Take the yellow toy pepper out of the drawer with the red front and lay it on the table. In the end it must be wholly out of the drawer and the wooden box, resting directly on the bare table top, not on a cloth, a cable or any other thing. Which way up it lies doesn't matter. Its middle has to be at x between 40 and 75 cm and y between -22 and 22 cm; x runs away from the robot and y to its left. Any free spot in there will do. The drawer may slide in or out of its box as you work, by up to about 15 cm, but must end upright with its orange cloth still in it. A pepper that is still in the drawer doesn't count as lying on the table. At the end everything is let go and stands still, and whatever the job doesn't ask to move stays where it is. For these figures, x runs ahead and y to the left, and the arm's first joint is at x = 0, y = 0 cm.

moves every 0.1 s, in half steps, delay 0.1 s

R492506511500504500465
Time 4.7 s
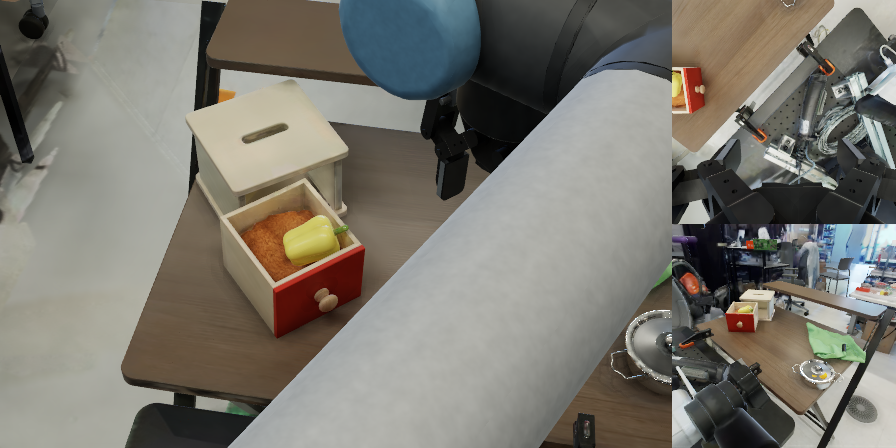C547 R529638377497600497558500418085

R487512522500508500465
R467530550500512500466
R456542570501514498481
R439558591501516498500
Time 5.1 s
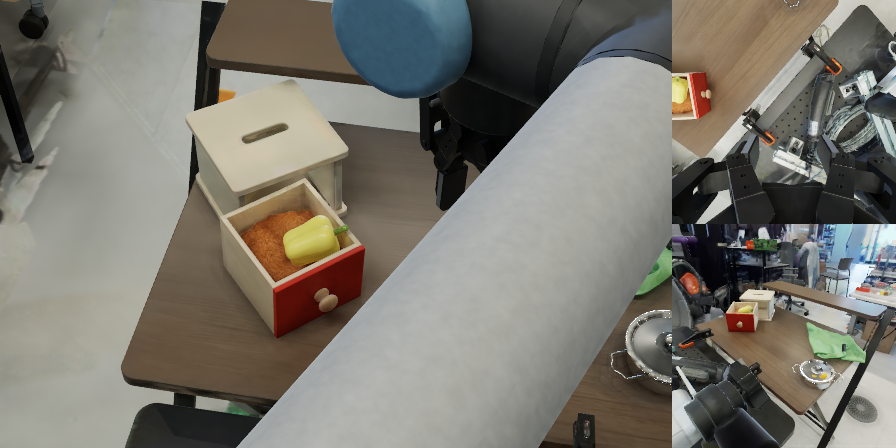C547 R524641385497600498552500415050

R433564600500518500500
R429572606498520499500
R430572607498522499500
R431574606498522499500
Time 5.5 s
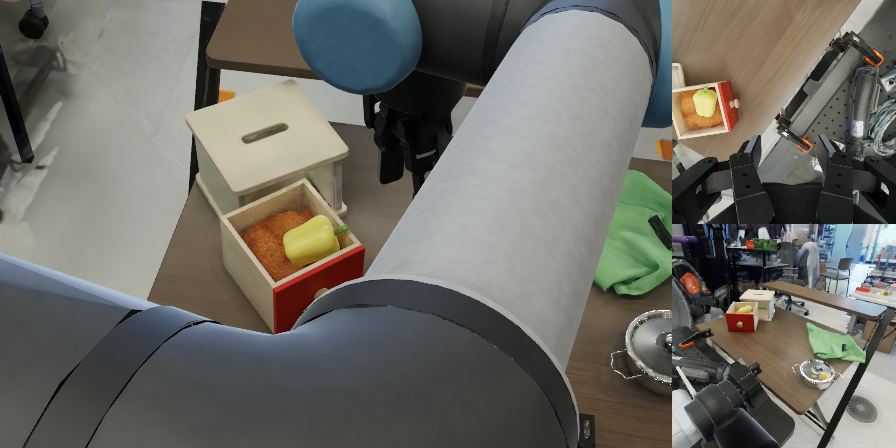C547 R512653404498600499541499409050

R431576606500524500500
R431578603501522498500
R432582601501522498500
R435588596500520500500
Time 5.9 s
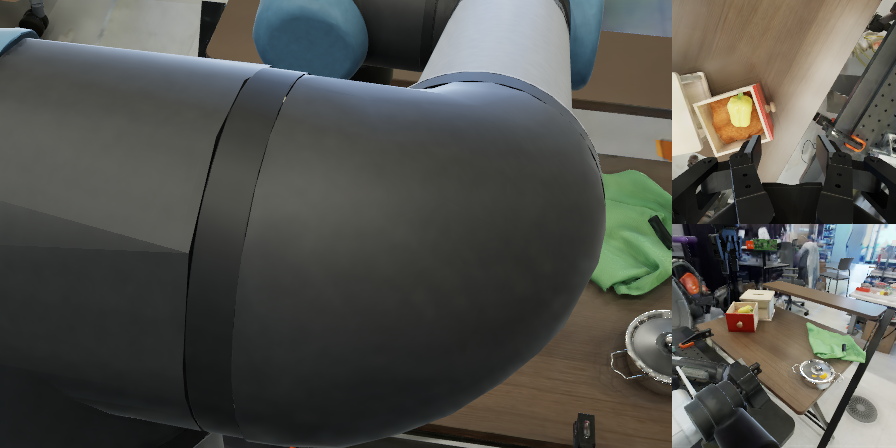C547 R499667424499600500528500404050

R439594594500520500500
R450596575498518499500
R461594560500518497500
R477574533498514499500
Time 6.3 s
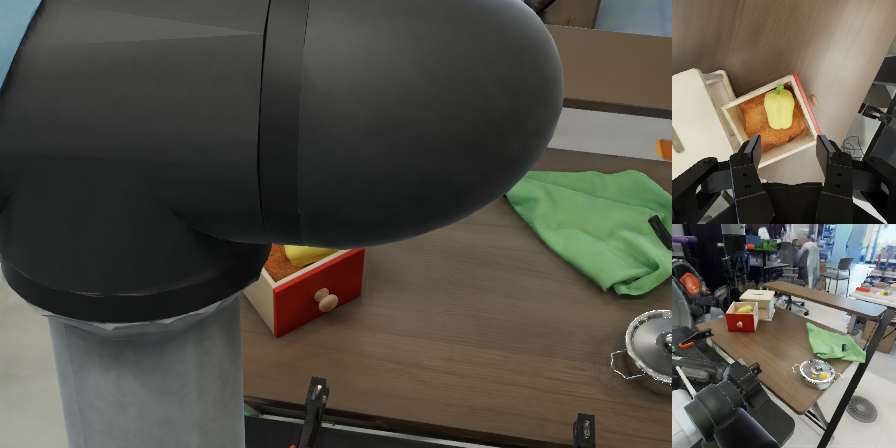C547 R490684439500600500516500401050

R487554518500512500500
R496526502500506500500
R498514499
R499506494
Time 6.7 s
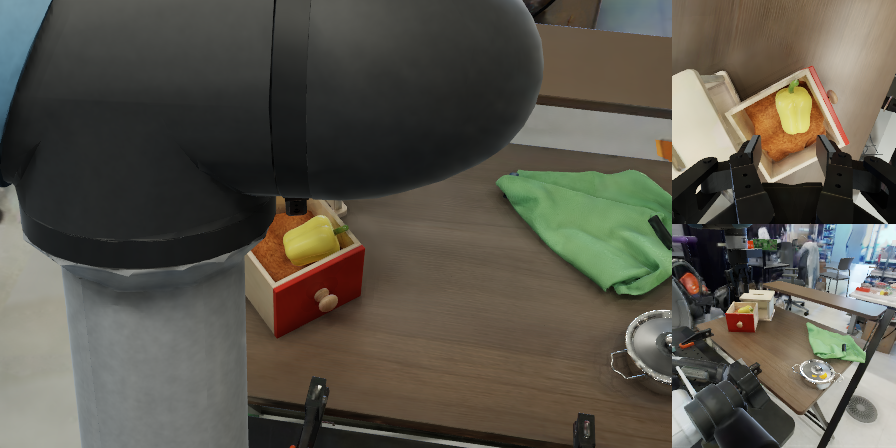C547 R489690441500600501511501401050

R499506494
R499506494
R500504497
hold
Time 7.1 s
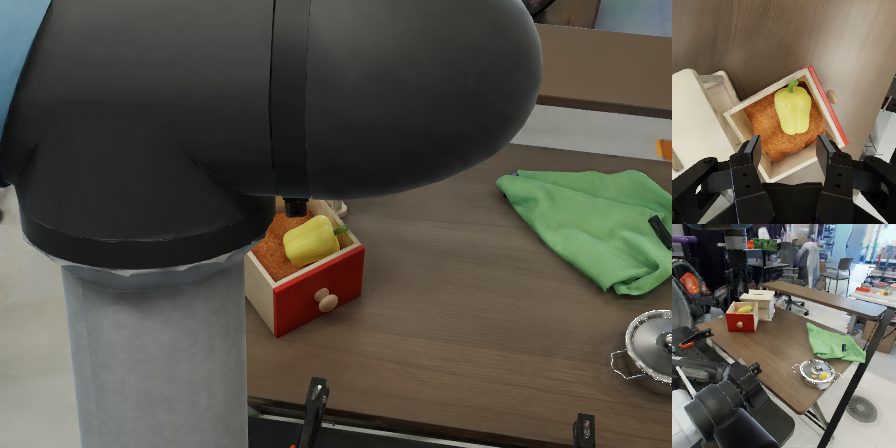C547 R489691441500600500511500401050

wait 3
R502512497
R503524495
R503548495
R505564496
R504566498
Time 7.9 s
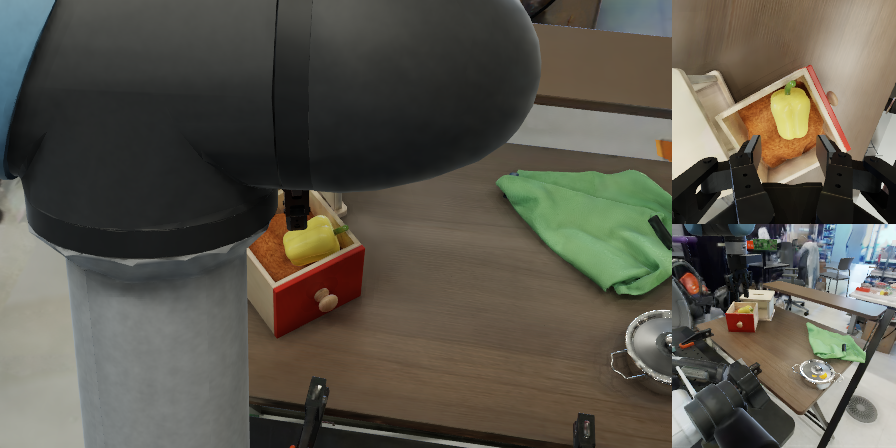C547 R489698440500600500511500401050

R506556499
R503540500
R503532500
R502524501
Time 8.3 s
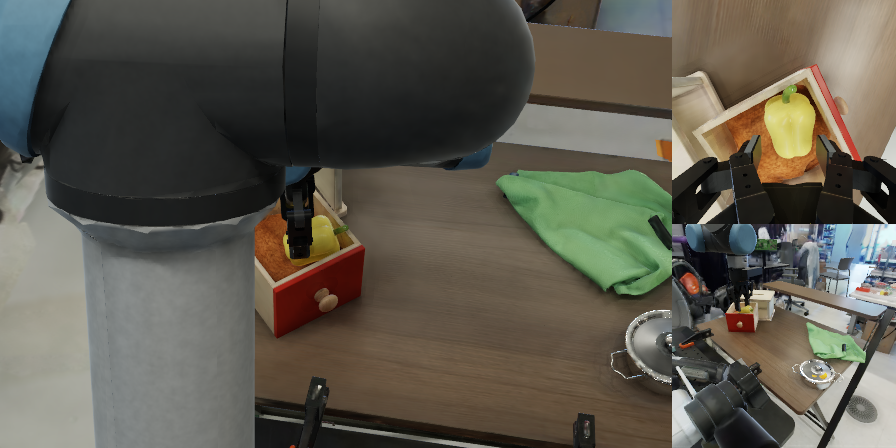C547 R489706440500600500511500401050

R502522501
R502514501
R502506501
hold
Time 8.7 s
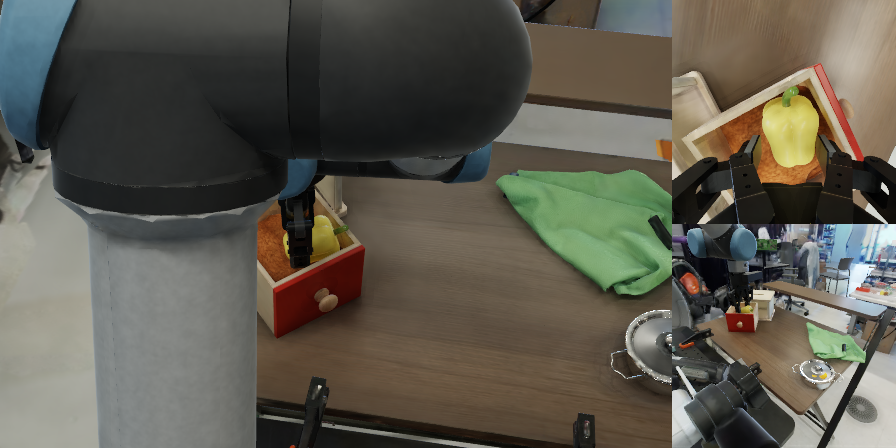C547 R489709440500600500511500401050

hold
hold
R502500501500500500460
R502500501500500500460
R502498501500500500460
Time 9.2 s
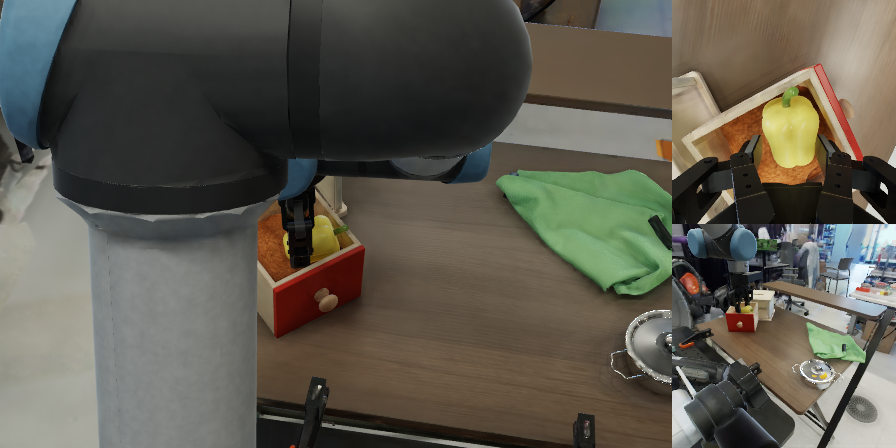C547 R489709440500600500511500401036

R502498501500500500464
R502498501500500500465
R502498501500500500465
R500490500
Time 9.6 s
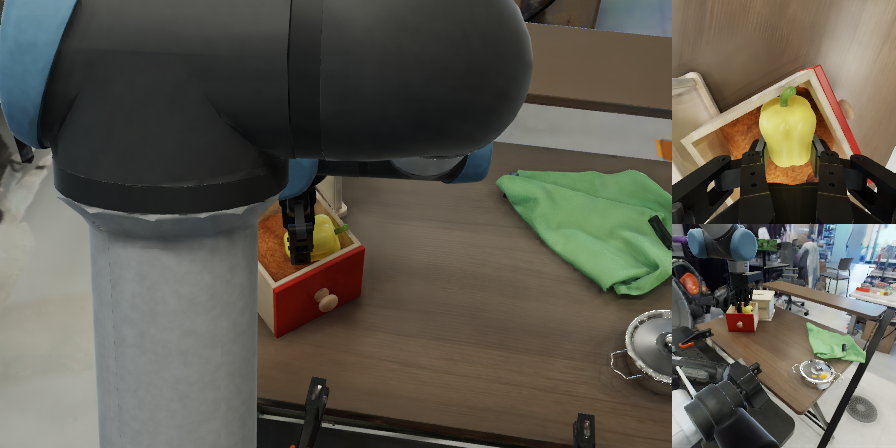C547 R489709440500600500511500401035

R499482502
R500460503
R500442503
R506430502
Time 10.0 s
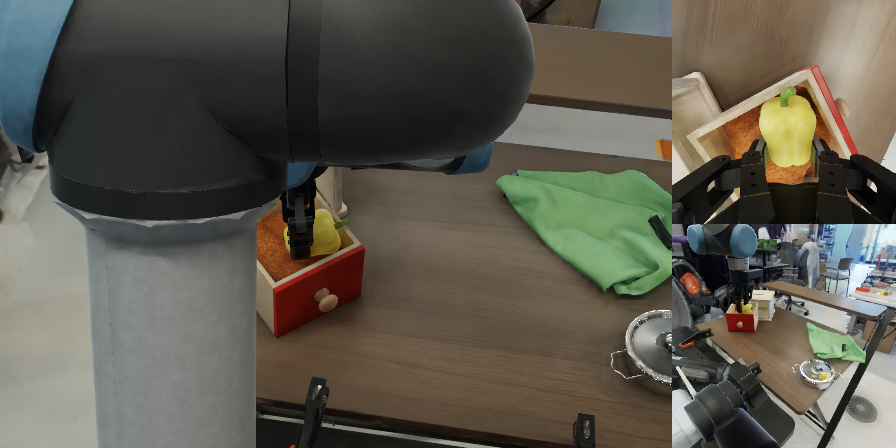C547 R489704440500600499511499401035

R508430503
R512448504
R512464504
R509482504
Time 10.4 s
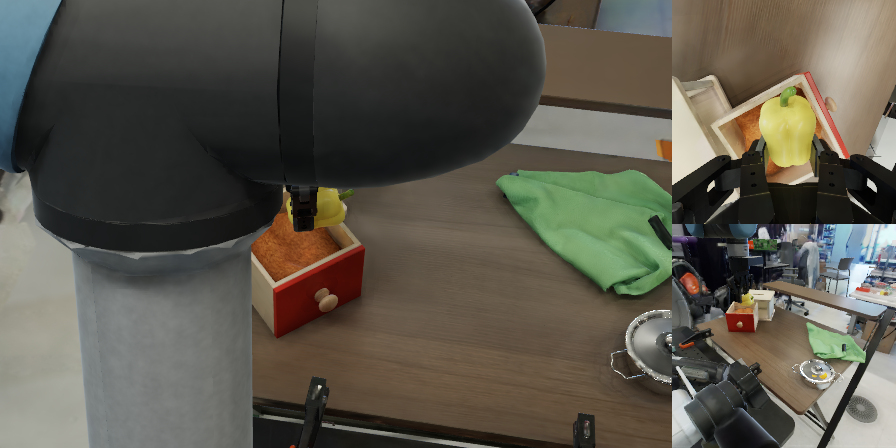C547 R491695440500600499511499401035

R505488503
R500494503
R500494503
R499494502
R499494502
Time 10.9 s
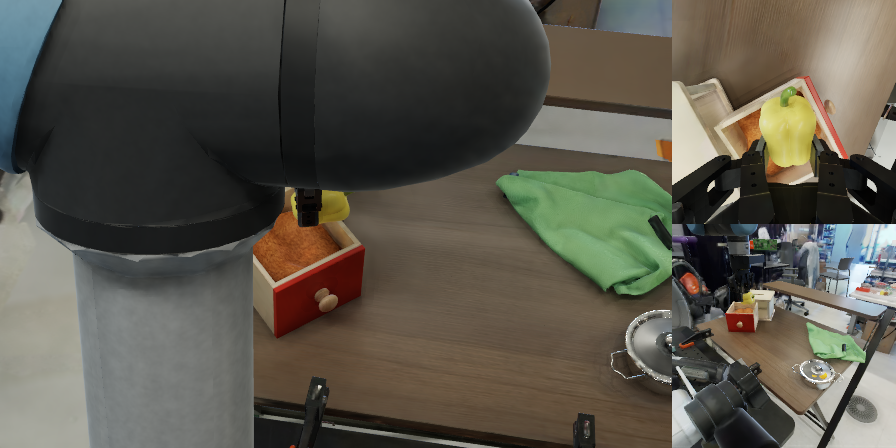C547 R492694440500600499511500401035

R500498500
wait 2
R514496500
R531492505
R572492509
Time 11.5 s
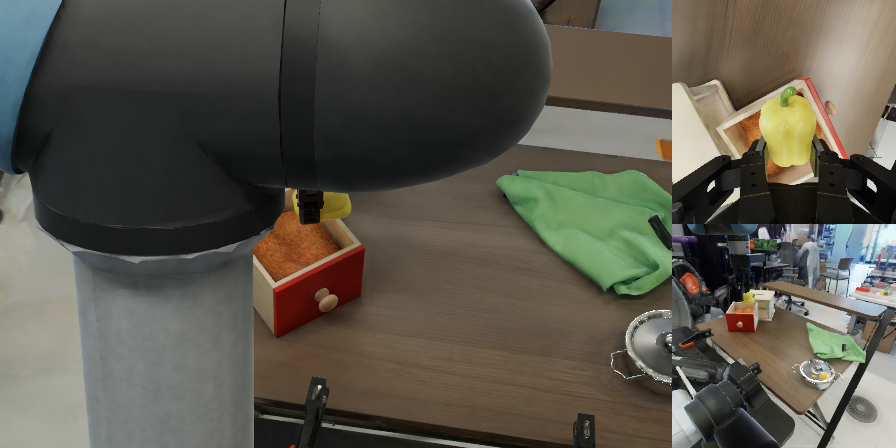C547 R494693441500600500511500401035

R602494515
R621530516
R615564517
R578600510
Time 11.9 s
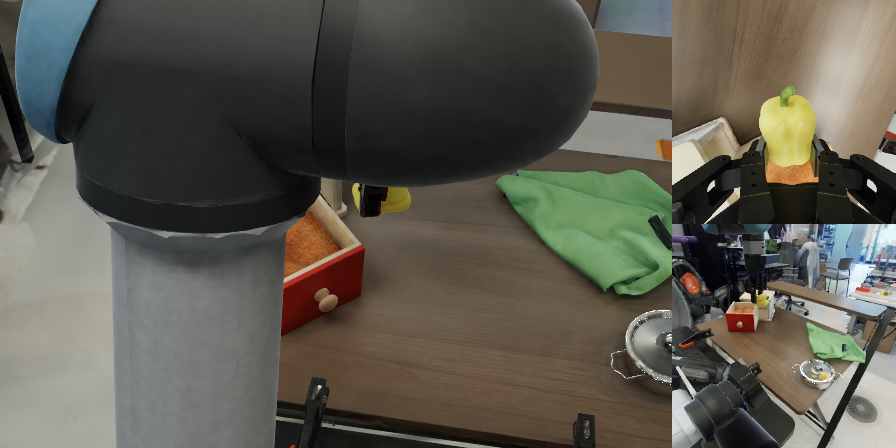C547 R513697443500600500511500401035

R545608505
R516602499
R509588497
R501564496
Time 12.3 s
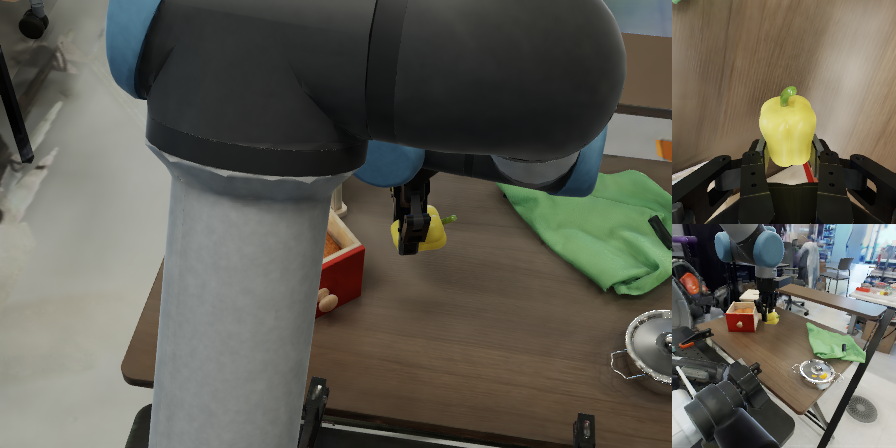C547 R519714445500600501511501401034

R501550496
R499536494
R499532494
R499522494
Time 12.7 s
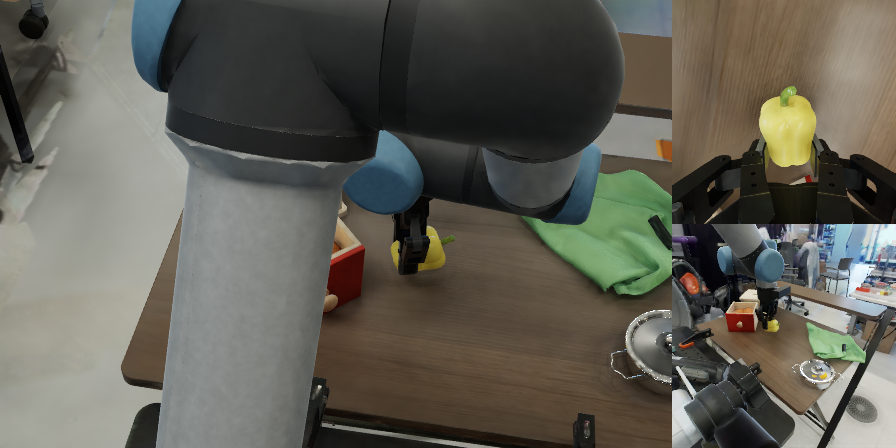C547 R520720445500600501511501401034

R499514494
R499510494
R498508496
R500506497
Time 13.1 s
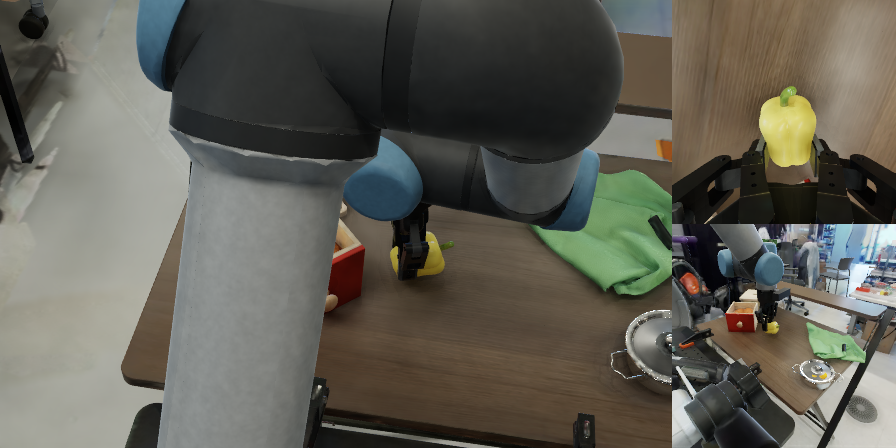C547 R519722444500600500511500401034

hold
hold
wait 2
R500500500500500500540
R500500500500500500540
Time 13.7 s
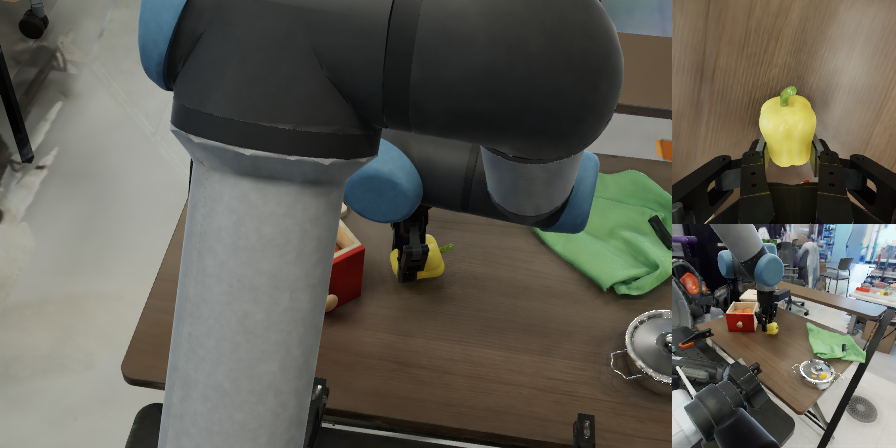C547 R519722444500600500511500401034

R500498500500500500540
R500498500500500500540
R500488500500500500530
R499476502500500500518
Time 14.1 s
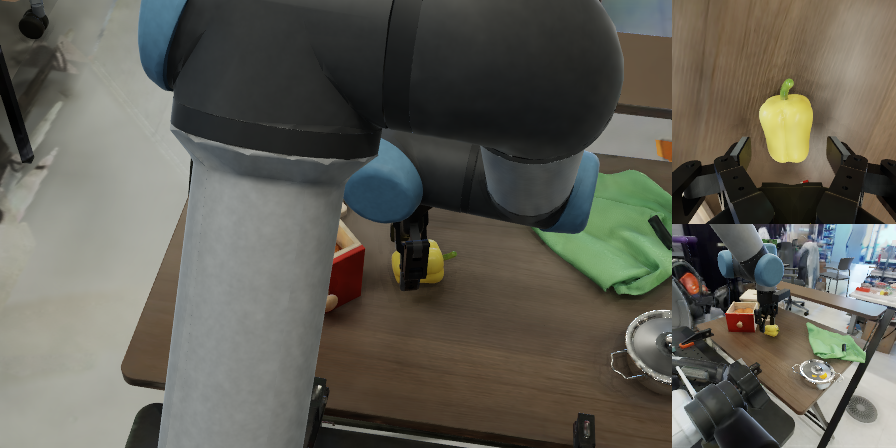C547 R519722444500600500511500401080

R500446503500500500505
R500424503
R502408504
R502408504
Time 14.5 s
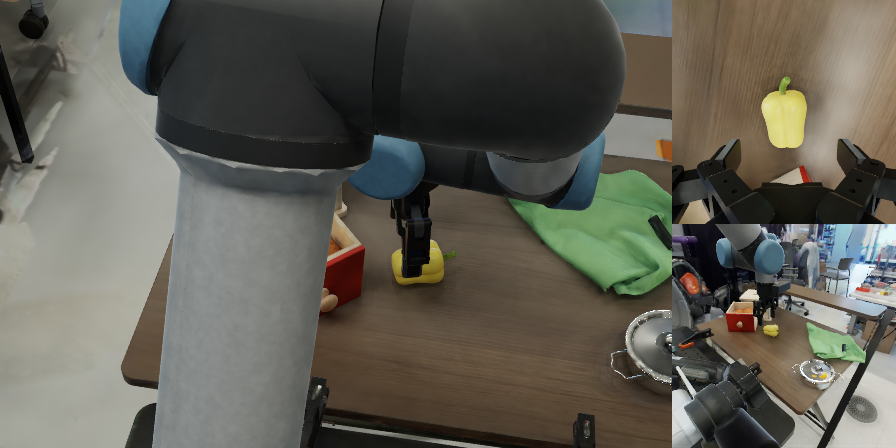C547 R519711443500600499511499401085

R501426506
R501446506
R501472506
R501484506
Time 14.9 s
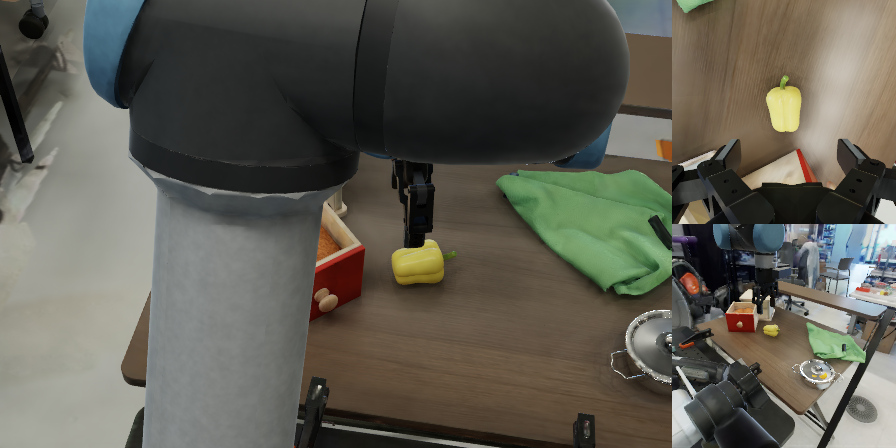C547 R519702444500600499511499401085

R500492503
R500492503
R500494503
hold
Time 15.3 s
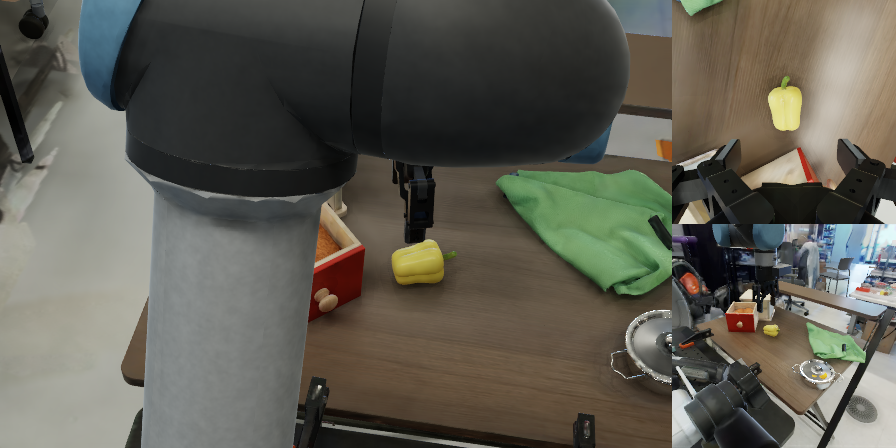C547 R519701444500600499511499401085

hold
hold
hold
hold
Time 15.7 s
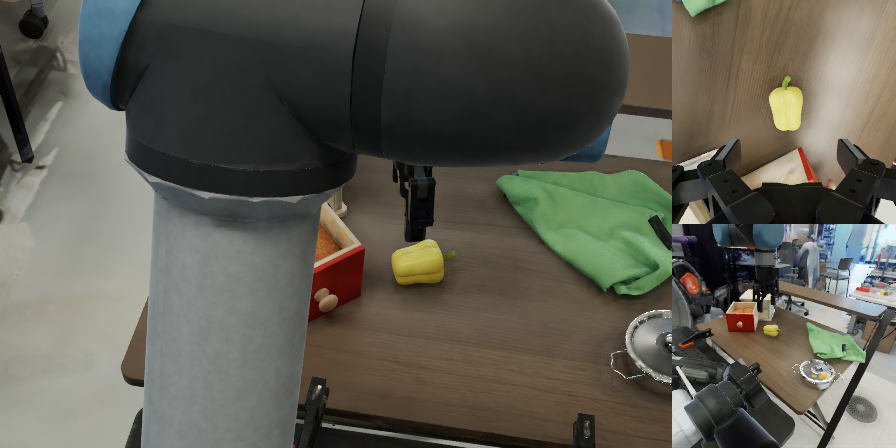C547 R519701444500600500511500401085

hold
hold
hold
hold
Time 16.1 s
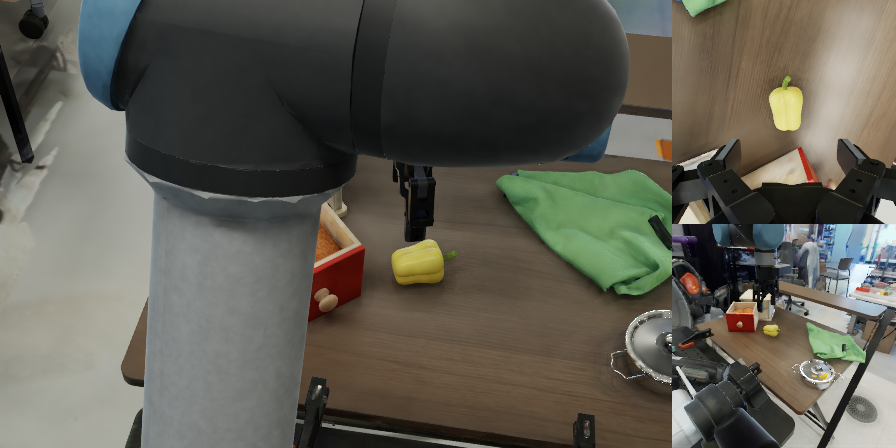C547 R519701444500600500511500401085

hold
hold
hold
hold
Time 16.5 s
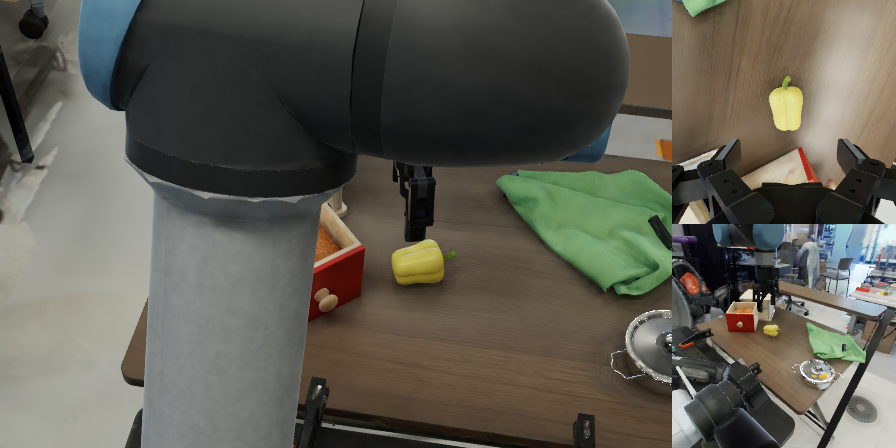C547 R519701444500600500511500401085

done
